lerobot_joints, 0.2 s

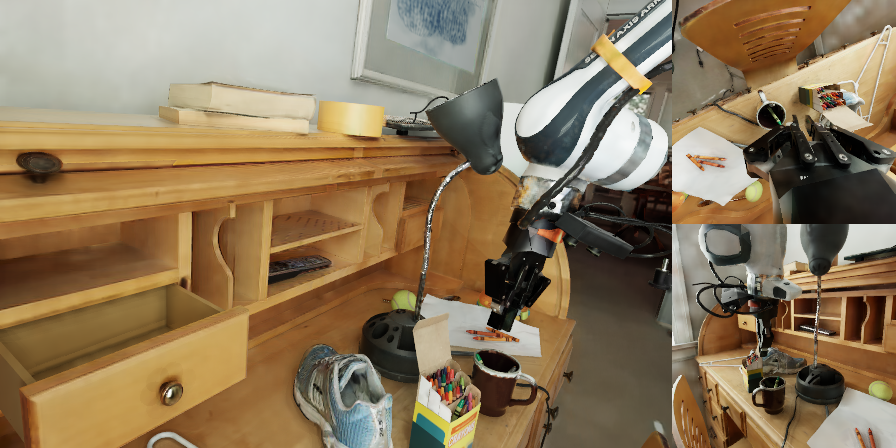R joints 9 4 -35 -137 27 135 -20, 454 -171 173, 9 26 -96, 44 86 27, 15. Camera 359 468 451, 52 -82 -25, -83 -55 10
{"j1.pos": 9.1, "j2.pos": 4.0, "j3.pos": -35.5, "j4.pos": -137.0, "j5.pos": 27.3, "j6.pos": 135.4, "j7.pos": -20.1, "grip.pos": 18}

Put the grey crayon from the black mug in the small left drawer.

{"j1.pos": 7.8, "j2.pos": 9.4, "j3.pos": -35.5, "j4.pos": -132.3, "j5.pos": 29.5, "j6.pos": 133.1, "j7.pos": -22.4, "grip.pos": 19}
